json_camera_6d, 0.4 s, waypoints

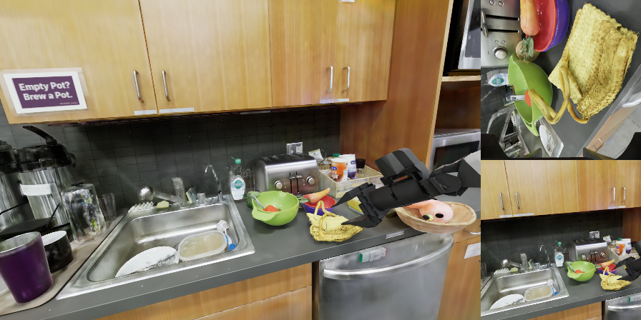R 294 160 505, -39 49 78, 39 86 -34, 49. Camera 409, -8 -98 -21
{"arm": {"position": [0.294, 0.160, 0.505], "rotation": [0.835, -0.169, 0.523, 0.388, 0.855, -0.343], "gripper": 0.049}}

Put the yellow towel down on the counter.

{"done": true}
